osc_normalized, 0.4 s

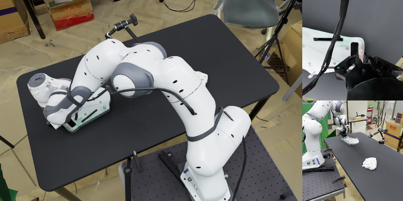R 433 517 18, -3 -2 -100, -45 89 0, 22. Camera -218 303 1100, 50 -18 -85, -33 -94 0

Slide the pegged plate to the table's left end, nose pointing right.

[0.114, 0.308, 0.001, -0.005, 0.001, -0.318, 1.00]
